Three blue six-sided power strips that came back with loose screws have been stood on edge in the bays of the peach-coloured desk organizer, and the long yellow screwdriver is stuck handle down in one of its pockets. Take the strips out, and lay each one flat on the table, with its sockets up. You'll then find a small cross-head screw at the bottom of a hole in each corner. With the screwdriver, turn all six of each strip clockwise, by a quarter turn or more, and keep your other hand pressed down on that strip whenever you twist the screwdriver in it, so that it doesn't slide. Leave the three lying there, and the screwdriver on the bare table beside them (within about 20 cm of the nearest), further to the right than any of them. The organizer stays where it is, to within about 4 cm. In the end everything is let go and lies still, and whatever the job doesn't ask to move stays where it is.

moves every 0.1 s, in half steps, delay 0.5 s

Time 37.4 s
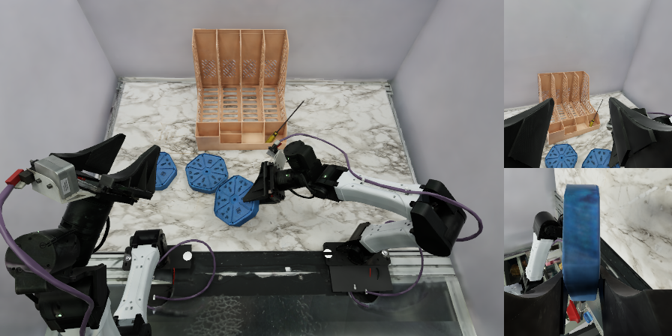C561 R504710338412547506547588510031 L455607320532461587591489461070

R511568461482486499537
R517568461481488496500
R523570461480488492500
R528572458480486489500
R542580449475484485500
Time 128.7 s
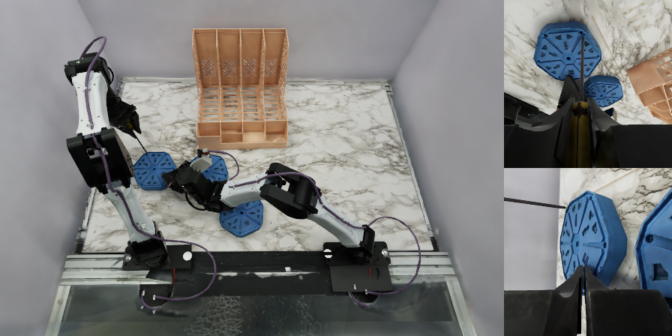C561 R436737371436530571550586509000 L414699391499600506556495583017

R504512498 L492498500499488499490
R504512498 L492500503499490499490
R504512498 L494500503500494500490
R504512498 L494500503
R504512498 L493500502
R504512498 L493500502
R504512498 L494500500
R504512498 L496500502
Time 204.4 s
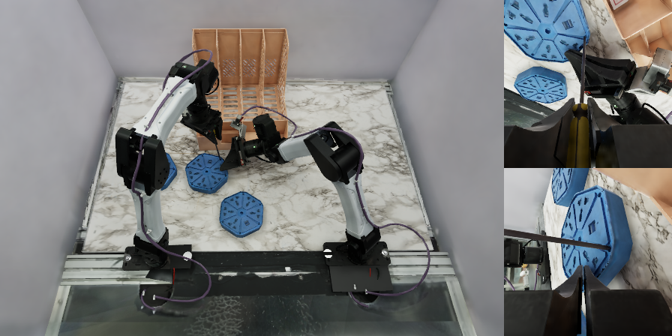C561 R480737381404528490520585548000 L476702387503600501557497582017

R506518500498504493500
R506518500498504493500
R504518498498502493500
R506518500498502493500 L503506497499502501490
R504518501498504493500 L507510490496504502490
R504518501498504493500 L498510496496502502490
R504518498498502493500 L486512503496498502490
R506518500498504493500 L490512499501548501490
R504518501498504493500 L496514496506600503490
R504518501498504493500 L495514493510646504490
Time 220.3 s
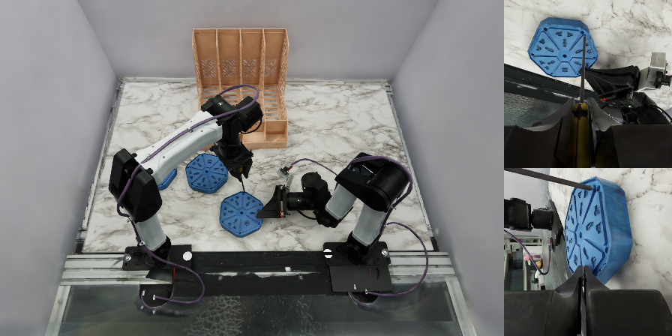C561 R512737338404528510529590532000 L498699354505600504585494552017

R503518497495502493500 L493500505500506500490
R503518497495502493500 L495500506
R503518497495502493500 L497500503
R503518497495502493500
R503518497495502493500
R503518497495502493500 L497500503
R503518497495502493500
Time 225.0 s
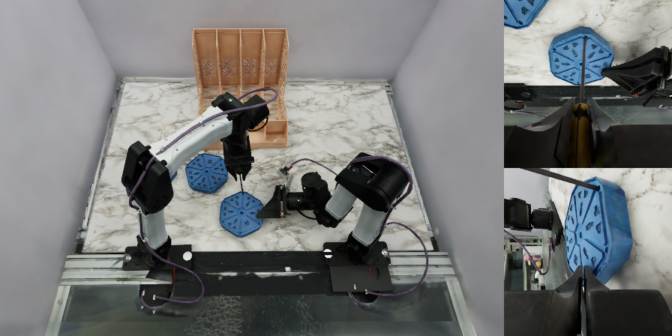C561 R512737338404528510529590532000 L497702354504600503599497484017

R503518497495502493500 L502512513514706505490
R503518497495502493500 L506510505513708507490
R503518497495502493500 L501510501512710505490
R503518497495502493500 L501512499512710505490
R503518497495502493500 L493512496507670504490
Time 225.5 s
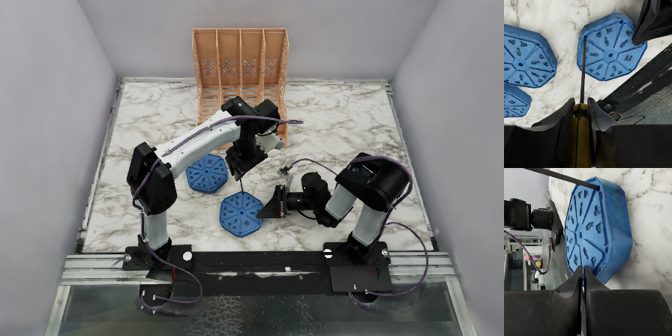C561 R512737338404528510529590532000 L497702354510599502533499406017

R503518497495502493500 L488512495504630504490
R503518497495502493500 L481488491508584500490
R503518497495502493500 L477466487512548492490
R503518497495502493500 L477458487514528491490
R503518497495502493500 L480454489512516490490
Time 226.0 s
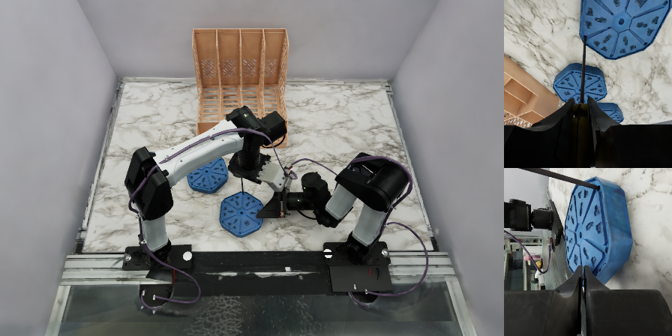C561 R512737338404528510529590532000 L496702353510599499434506425017

R503518497495502493500 L480470487502460491490
R503518497495502493500 L480490484491408492490
R503518497495502493500 L471500476484362491490
R503516497495502493500 L463500469480336489490
R503516497495502493500 L453504459478322491490
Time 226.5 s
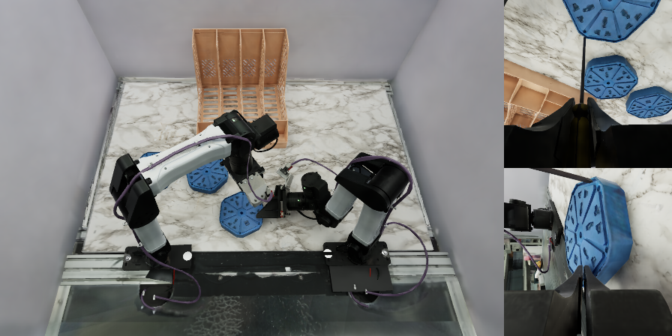C561 R512737338404528510529590532000 L494698353513599501414512451017

R504516498497502494500 L444504454477314490490
R503516497497502494500 L446506453478312491490
R503516497497502494500 L450506451478312491490
R503516497495502493500 L470504462481312491490
R503516497495502493500 L485508469480312492490
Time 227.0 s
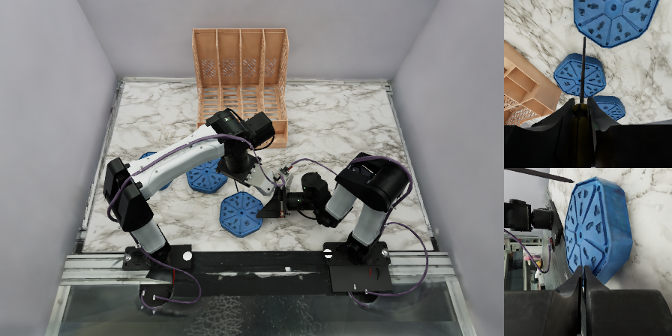C561 R512737338404528510529590532000 L490696350515599505455512411017

R503516497495502493500 L501510479480314492490
R503516497495502493500 L508510486480314492490
R503516497495502493500 L514506491483314492490
R503516497495502493500 L515502495484312491490
R503516497495502493500 L513500498488350492490
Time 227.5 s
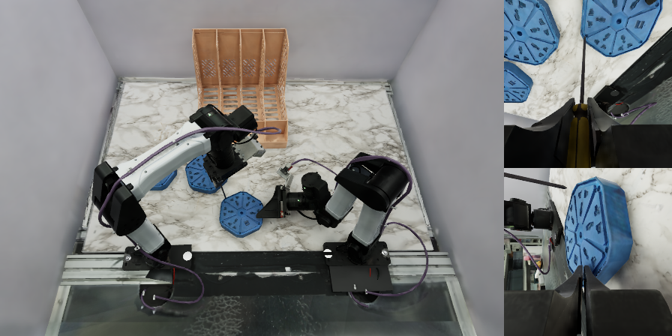C561 R512737338404528510529590532000 L482697346510599508560501420017

R503516497495502493500 L510500498493386493490
R503516497495502493500 L507500498494432495490
R503516497495502493500 L504502496496460496490
R503516497495502493500 L500502494497480497490
R503516497495502493500 L498502493498490496490
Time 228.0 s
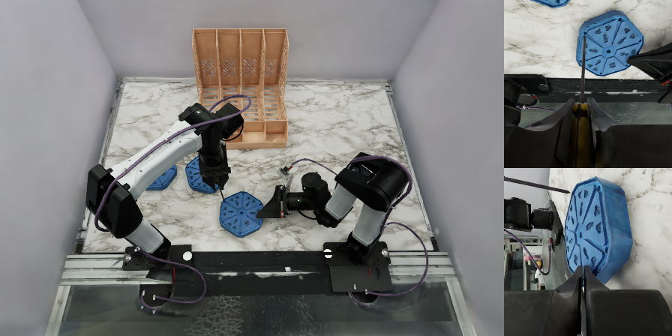C561 R512737338404528510529590532000 L482699346503600505599496516017

R503516497495502493500 L497502492
R503516497495502493500 L497502492
R503516497495502493500 L497502494
R504516498495502493500
R503516497495502493500
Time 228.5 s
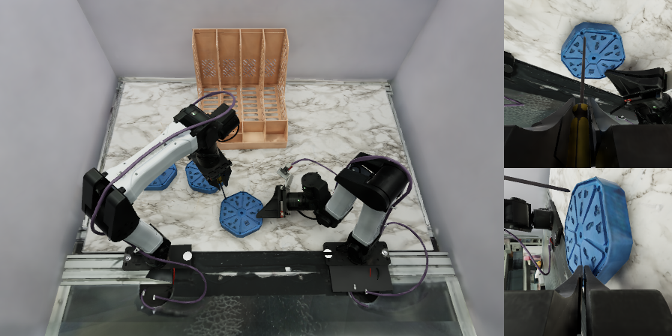C561 R512737338404528510529590532000 L483699347503600505585495552017

R503516497495502493500 L504500501
R503516497495502493500
R503516497495502493500
R503516497495502493500
R503516497495502493500
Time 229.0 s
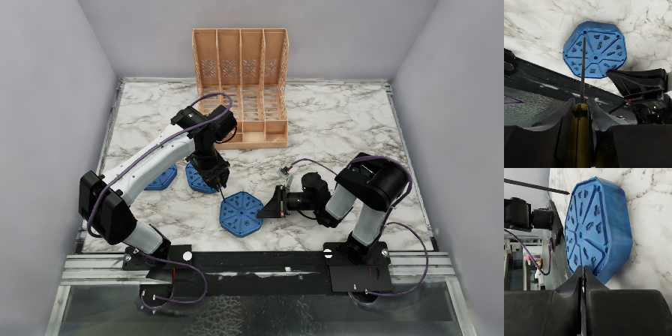C561 R512737338404528510529590532000 L482699346503600504584495554017

R503516497495502493500
R503516497495502493500 L499500504499490501490
R503516497495502493500 L499500510499480501490
R503516497495502493500 L499500507499484501490
R503516497495502493500 L497500506499490501490
R503516497495502493500 L497500503
R503516497495502493500 L497500503
R503516497495502493500 L499510504496498504490
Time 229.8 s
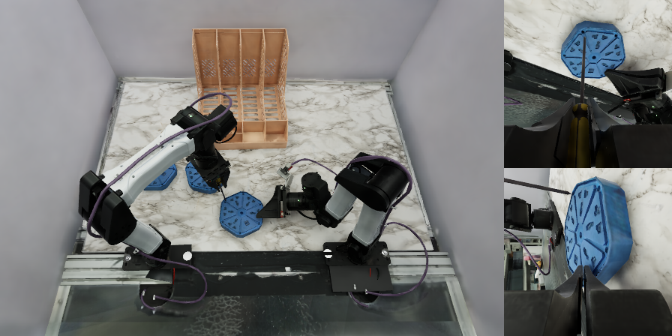C561 R512737338404528510529590532000 L482699346504600504583494555017

R503516497495502493500 L500518506493498507490
R503516497495502493500 L502524504492498509490
R501516499495502493500 L502526504489498509490
R503516497495502493500 L502518504493500507490
R503516497495502493500 L501510501496500504490
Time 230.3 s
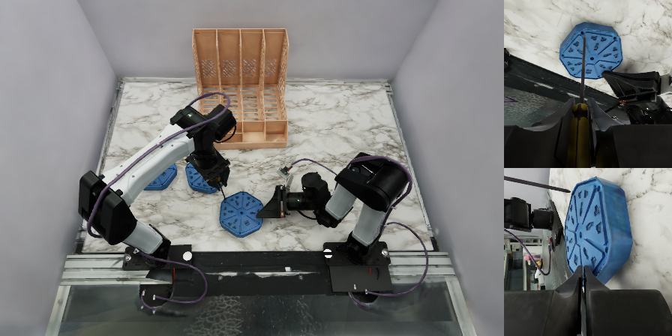C561 R512737338404528510529590532000 L482699347504600504581494559017

R503516497495502493500 L500506500
R503516497495502493500
R503516500495502493500
R504516498495502493500
R503516497495502493500
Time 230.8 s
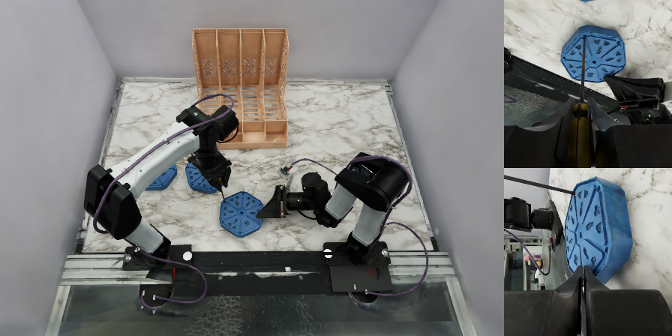C561 R512737338404528510529590532000 L483702347501600500581499559017

R503516497495502493500
R503516497495502493500
R503516497495502493500
R503516497495502493500
R504516498495502493500
R503516497495502493500
R503516497495502493500 L501504496
R503516497495502493500 L502506491499504501490
R504516498495502493500 L496506499496498502490
R503516497495502493500 L489508509496494502490
R503516497495502493500 L492508506499546501490
R503516497495502493500 L497510503500598503490
R503516497495502493500 L497510500504646501490
R503516497495502493500 L493510499506672500490
R504516498495502493500 L486510501508686497490
R503516497495502493500 L480510504508692497490
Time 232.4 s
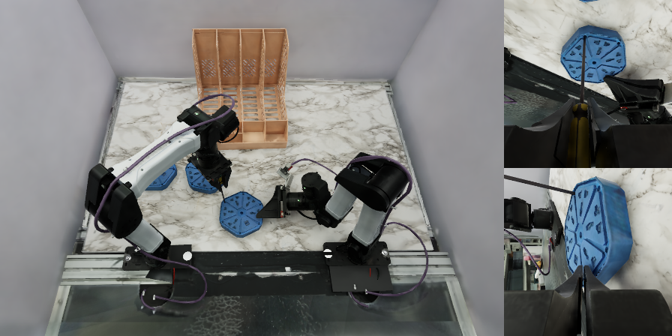C561 R512737338404528510529590532000 L483702348501600499581500559017

R503516497495502493500 L479510511507694498490
R503516497495502493500 L482510516507696498490
R503516497495502493500 L491510519507698501490
R503516497495502493500 L496510519507700501490
R503516497495502493500 L500510511507700501490
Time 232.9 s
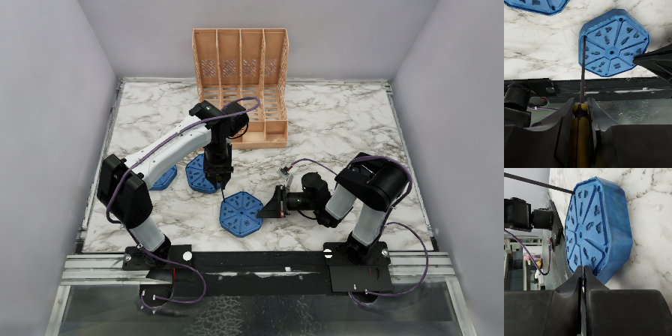C561 R512737338404528510529590532000 L483702348502600501599499484017

R501516499495502493500 L503510503507700501490
R501516499495502493500 L501510499508700500490
R503516497495502493500 L497510497510700498490
R503516497495502493500 L491510495506664500490
R503516497495502493500 L484510494504630501490
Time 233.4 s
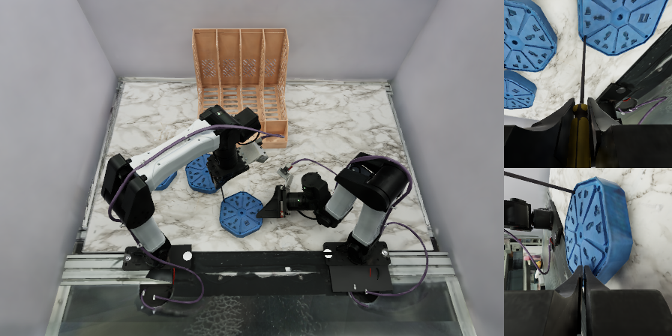C561 R512737338404528510529590532000 L483702347507600501531498405017

R503516497495502493500 L480490489510586495490
R503516497495502493500 L473468486517552488490
R503516497495502493500 L473460486515528487490
R503516497495502493500 L477454490515516487490
R503516497495502493500 L482470487504458490490
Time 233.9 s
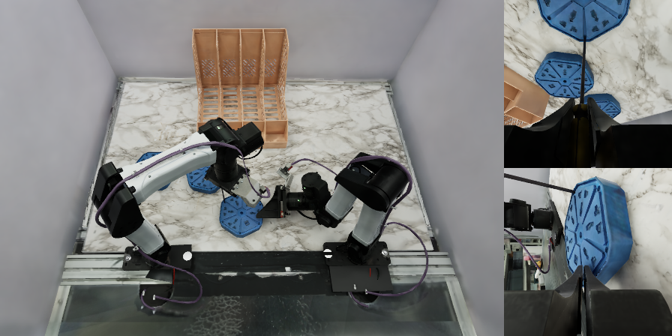C561 R512737338404528510529590532000 L482702346509600499433505426017

R503516497495502493500 L488486483490406493490
R503516497495502493500 L490494466483360492490
R503516497495502493500 L495492455480334489490
R503516497495502493500 L497492435478322488490
R503516497495502493500 L500492424478316488490
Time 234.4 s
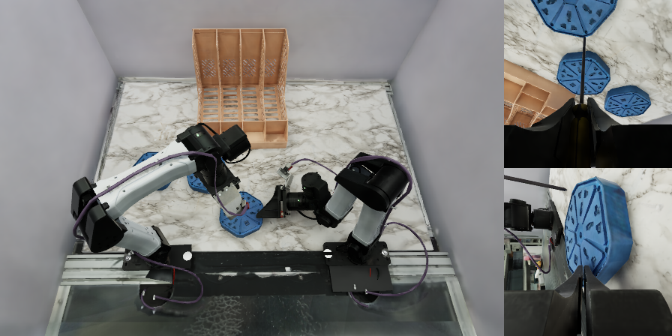C561 R512737338404528510529590532000 L478697344516599503418516445017

R503516497495502493500 L506494423477312490490
R503516497495502493500 L508496426477308492490
R503516497495502493500 L508498439476302494490
R503516497495502493500 L507500452476300494490
R503516497495502493500 L506500467477298495490
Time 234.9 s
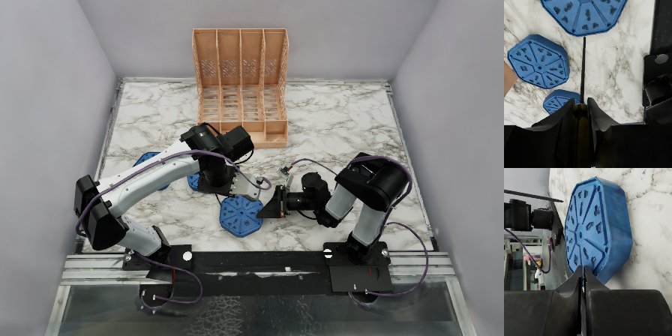C561 R512737338404528510529590532000 L478698338514599505481508402017

R503516497495502493500 L506500481479298494490
R503516497495502493500 L504498490480298492490
R503516497495502493500 L503498494481302491490
R503516497495502493500 L503496497486346492490
R503516497495502493500 L503494500490388493490
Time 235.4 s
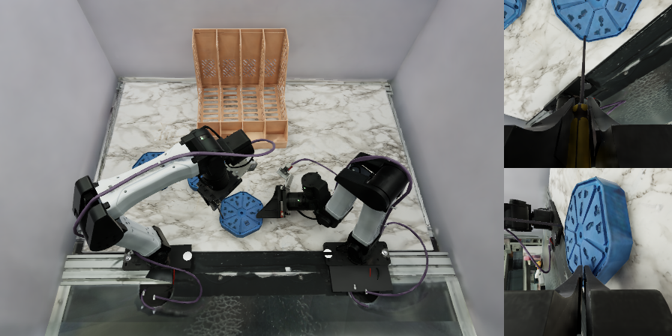C561 R512737338404528510529590532000 L481699329510599506576497435017

R503516497495502493500 L501496501494434497490
R501516499495502493500 L497498500496462499490
R503516497495502493500 L494498497499480499490
R503516497495502493500 L493498496499490499490
R503516497495502493500 L491498495
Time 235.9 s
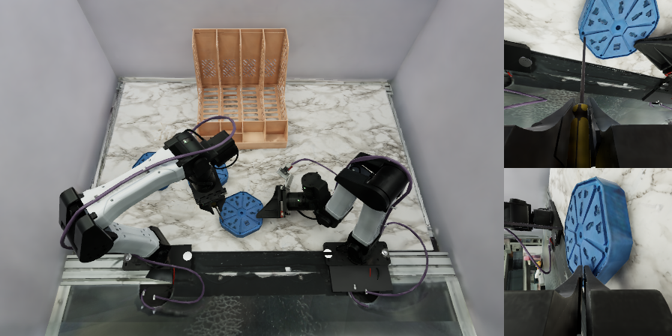C561 R512737338404528510529590532000 L481699330507600505590492542017

R503516497495502493500 L491500495
R503516497495502493500 L491498495
R503516497495502493500 L494498497
R503516497495502493500
R503516497495502493500
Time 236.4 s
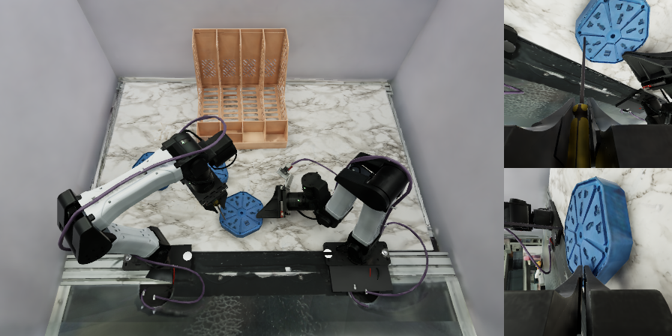C561 R512737338404528510529590532000 L482699330506600505583492556017

R504516498495502493500
R504516498495502493500
R503516497495502493500
R503516497495502493500 L497502500501508501490
R503516497495502493500 L494502500501514501490
